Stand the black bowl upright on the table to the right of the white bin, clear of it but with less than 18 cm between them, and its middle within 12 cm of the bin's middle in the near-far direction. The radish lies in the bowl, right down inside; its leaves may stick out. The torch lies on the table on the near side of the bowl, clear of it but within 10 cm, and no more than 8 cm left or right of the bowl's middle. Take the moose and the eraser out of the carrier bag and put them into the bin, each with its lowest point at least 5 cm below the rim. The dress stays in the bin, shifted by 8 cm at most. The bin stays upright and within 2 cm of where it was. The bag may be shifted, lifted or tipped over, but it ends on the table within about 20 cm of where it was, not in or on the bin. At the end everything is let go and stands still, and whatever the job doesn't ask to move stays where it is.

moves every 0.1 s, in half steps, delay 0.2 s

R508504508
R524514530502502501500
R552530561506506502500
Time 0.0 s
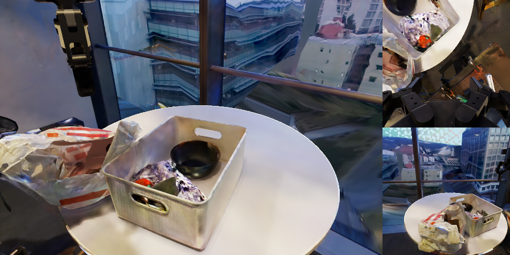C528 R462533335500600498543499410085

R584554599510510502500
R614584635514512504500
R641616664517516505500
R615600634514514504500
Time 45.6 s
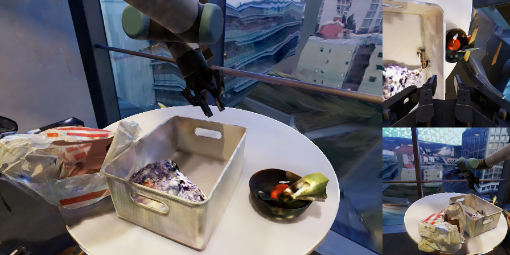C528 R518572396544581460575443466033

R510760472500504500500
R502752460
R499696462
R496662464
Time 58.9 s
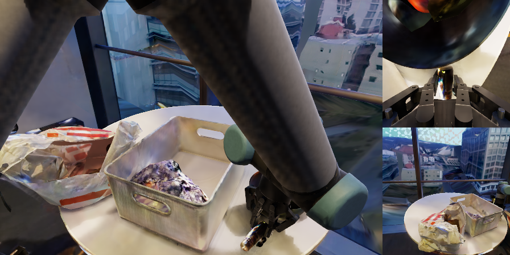C528 R543631349483598495567508426028

hold
R499496502
R501496503
R501496503
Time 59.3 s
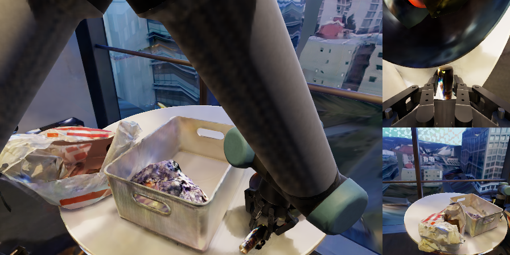C528 R543632349482598495567509426028

R501496503
R501496503
R503496503
R504496502
R504496502
R504496502
R504496502
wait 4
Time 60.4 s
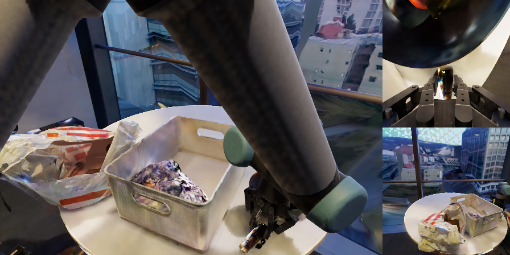C528 R543631349482598495567508426028

hold
R498500499500500500519
R498500499500500500519
R498502499500500500519
R498502499500500500519
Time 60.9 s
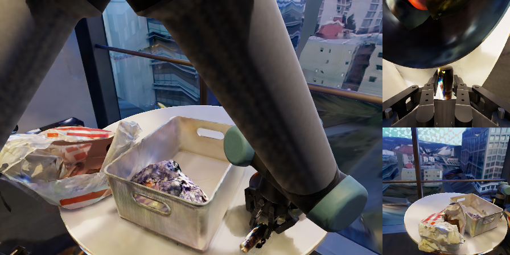C528 R543631349482598495567508426028

R498502499500500500516
hold
hold
hold
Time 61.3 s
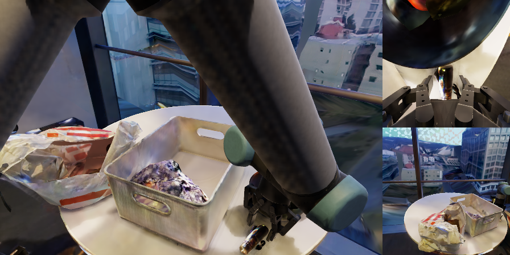C528 R543631349483598495567508426046

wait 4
R508452501
R514406504
R514360504500500500506
R514328504500500500506
R510358502500500500511
R495352502500502500511
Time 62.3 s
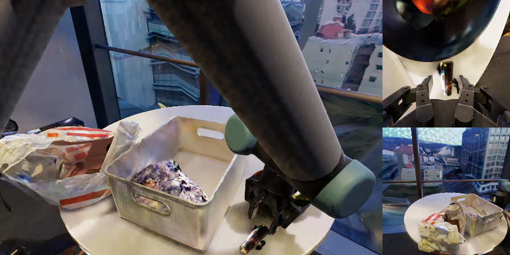C528 R543623349482598495567509426046

R479348504500506500506
R447350508499522502505
R417350512500536504500
R386360517499550506500
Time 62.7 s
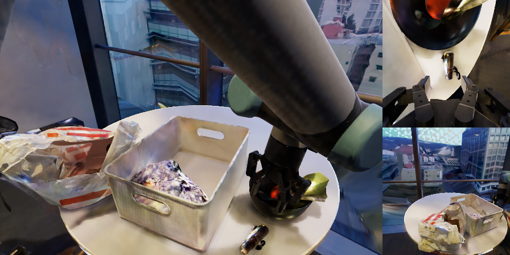C528 R543605349482598495566509426057

R402398515500542504500
R387406515499548506500
R376410517499550506500
R360404519499556508500
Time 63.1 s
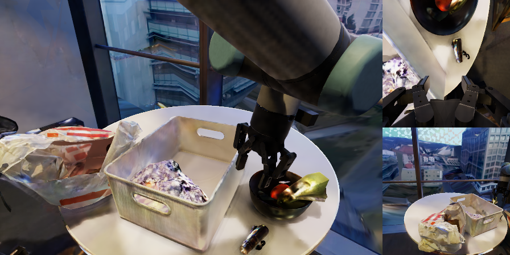C528 R532589351479598498553510416057

R346398519499562508500
R378420516499548508500
R375418514499550508500
R370416514499552508500
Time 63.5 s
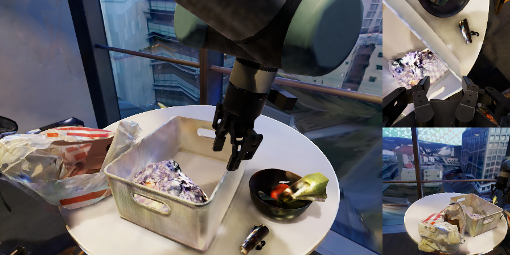C528 R516578353477597503532510406057

R356406517499558508500
R344398519499562508500
R376420515499550506500
R375418514499550508500
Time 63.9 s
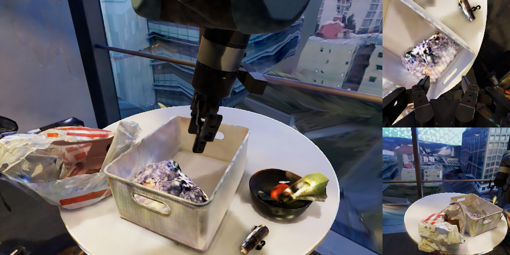C528 R501567355475597508511511401057

R411442510499536506500
R437460506498524504500
R462478503499514502500
R480488502499506502500
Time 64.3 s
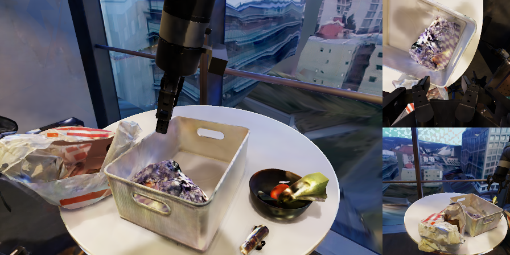C528 R487558357474596512490510401057

R488496502
R495498502
hold
hold
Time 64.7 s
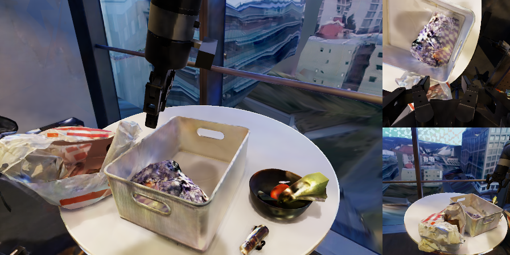C528 R483556357474596513486510402057

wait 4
R501502503498504499500
R497506507498508499500
R495512513496512498500
R490518518494518498500
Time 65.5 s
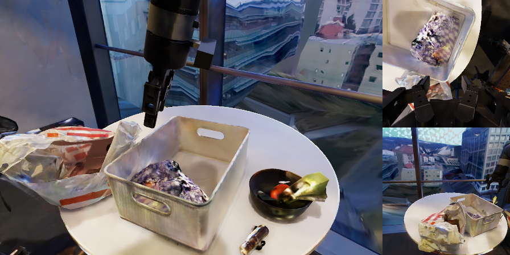C528 R483555357474596513485510402057

R484526522493524497500
R478532526493528497500
R474538530491534496500
R468542534491538496500
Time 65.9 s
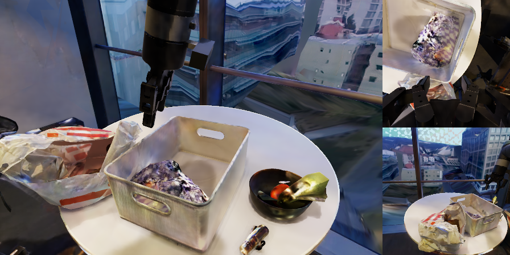C528 R482557359476596513479508403057

R465546537491544496500
R459548539491548496500
R454550541491552496500
R449552543491554496500
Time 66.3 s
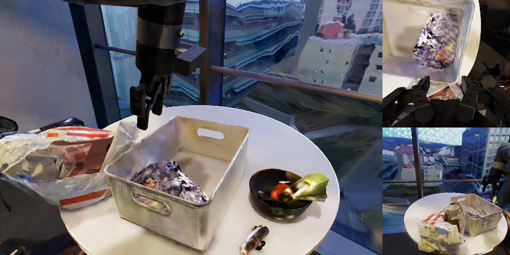C528 R479561364480597514464506407057

R444554546493558497500
R437554545493560497500
R433554545494562498500
R429554544497564497500
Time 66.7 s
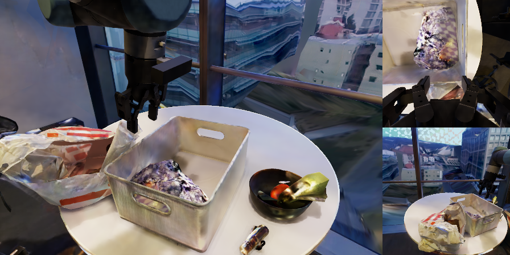C528 R473566369485598515445504417057

R426554542499566497500
R422554541501568498500
R419552537502568501500
R415550536504568502500
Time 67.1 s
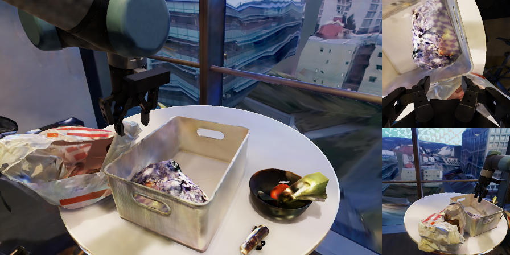C528 R465572375490598517425504434057

R415548531505568504500
R412546528507568505500
R412544523508566506500
R413542522510564507500
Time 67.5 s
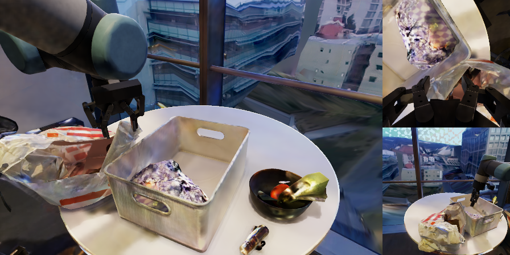C528 R455577380495598521410504458057

R412540517509562508500
R416536514511560509500
R418534509511558511500
R421530506511554511500
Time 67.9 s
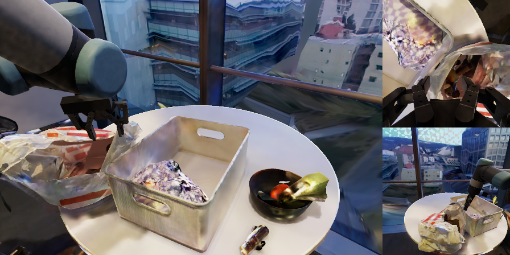C528 R445582383499597526401503483057

R427528504511550511500
R430524501511546511500
R437522499511542511500
R443520495509538510500
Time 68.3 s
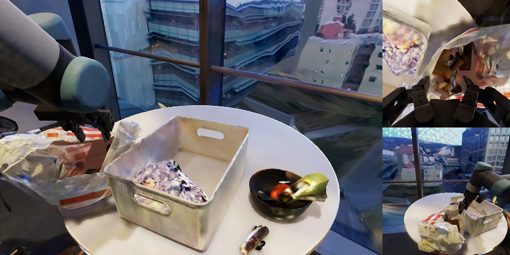C528 R436585385501595530400499506057

R450518494507534509500
R459516494505528509500
R467514495504522506500
R476512494502516505500
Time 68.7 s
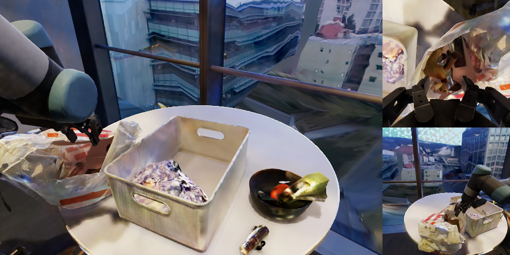C528 R429587385502594534403494522057

R485510494501510503500
R492508494501506503500
R496506494
R498506495
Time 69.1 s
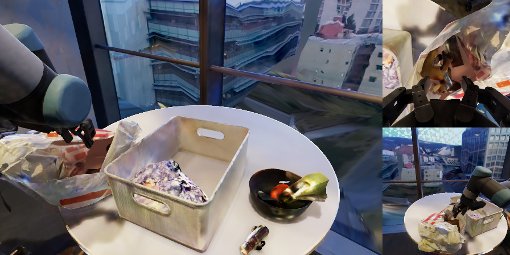C528 R425587385502593536405491529057

R498506495
R500504496
R499504497
hold
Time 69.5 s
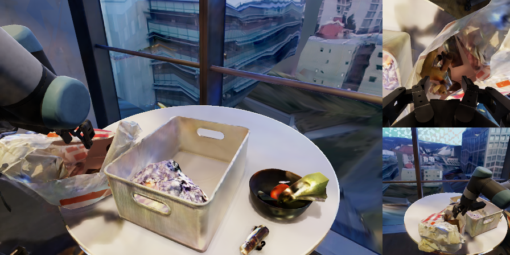C528 R425588385502593536405491530057

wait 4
R501506507
R505530524
R508564547
R510604569500502500500
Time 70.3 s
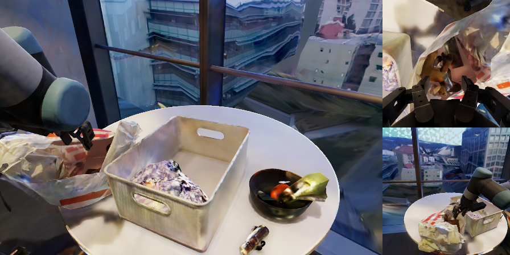C528 R425589385502593536405491530057

R510642585
R507670586
R506684579501504498500
R501676564
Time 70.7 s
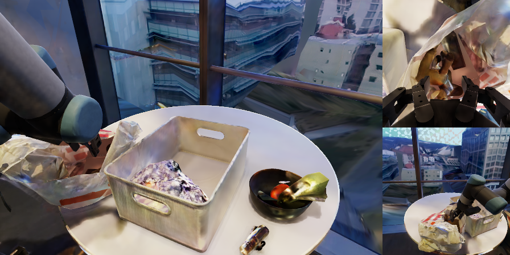C528 R426600391502594535405491530057

R500642546
R499596528
R499558517
R501528509
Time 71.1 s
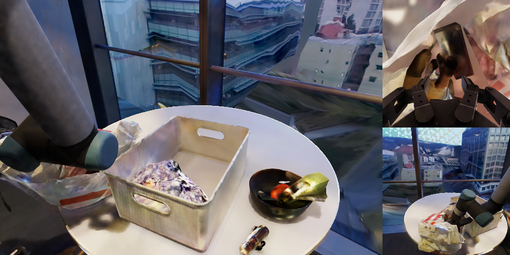C528 R426620399503594535406491532057

R501512507
R502504505
R502500505
R502500505
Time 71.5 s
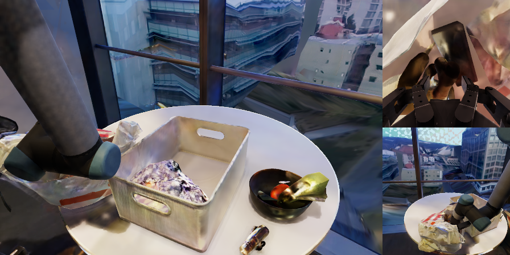C528 R426626400503594535406491532057

R501498503
hold
hold
hold
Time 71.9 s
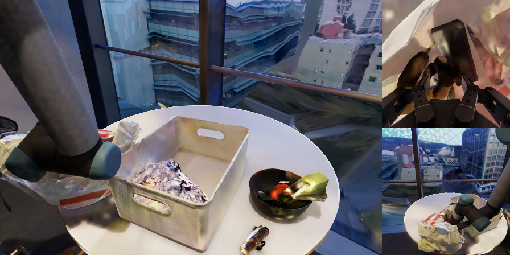C528 R426626401503593536406491532057

hold
R500500500500500500460
R500500500500500500460
R500500500500500500460
hold
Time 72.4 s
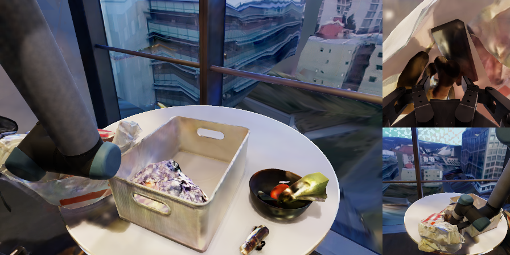C528 R426626401503593536406491532057

R500500500500500500460
R500500500500500500470
R500500500500500500474
R500500500500500500476
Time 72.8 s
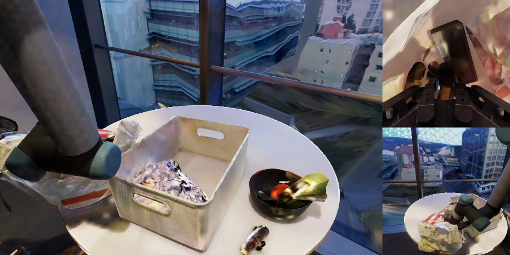C528 R426626401503593536406491532025

R500500500500500500476
R500500500500500500476
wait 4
R498488504498510514490
R497476507497520527490
R498464510496530540490
R498456514495536548490
R498450514495538552490
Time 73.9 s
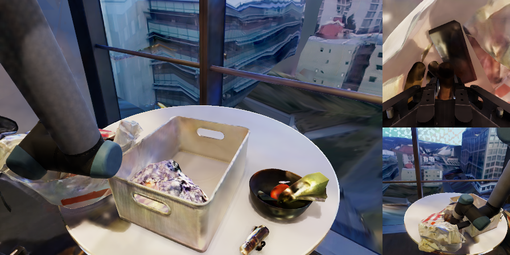C528 R426625401500594535407487535023

R498448514494540554490
R495450513493542553490
R492450509491542551490
R488454503486544548490
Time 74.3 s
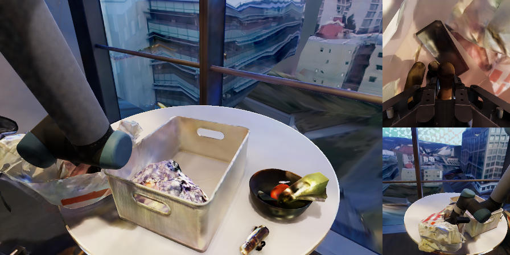C528 R425620402486593534418470549023

R485456500481546544490
R480458496478548543490
R477460492474548541490
R476462490474548541490
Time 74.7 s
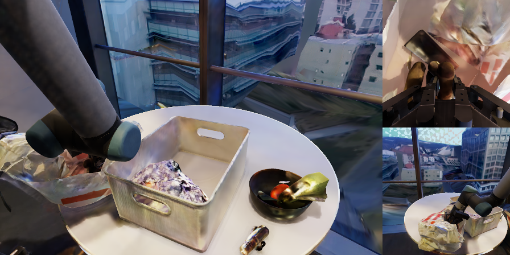C528 R423615402473591532436458564023

R474462489472548540490
R479462489471542538490
R482462490468538534490
R491460490461518525490
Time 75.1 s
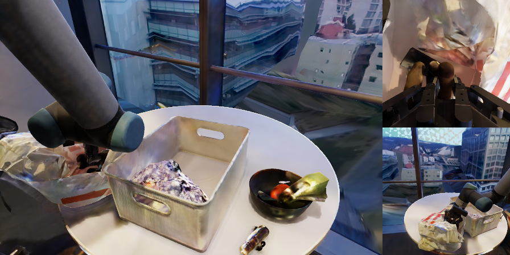C528 R420611401464589528457457580023

R499460491454500515490
R504456491450484509490
R505454489447474506490
R500448485447466508490
